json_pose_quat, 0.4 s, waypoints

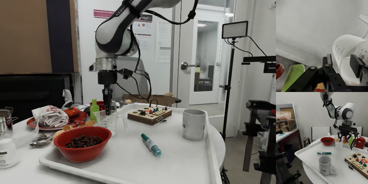R 708 -15 81, -8 12 -99, -50 86 14, 33. Camera 337 519 276, 40 -90 -17, -91 -41 0
{"arm": {"position": [0.708, -0.015, 0.081], "rotation": [0.023, 0.260, -0.963, -0.066], "gripper": 0.033}}

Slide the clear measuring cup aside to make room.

{"arm": {"position": [0.709, -0.018, 0.079], "rotation": [0.019, 0.260, -0.964, -0.059]}}
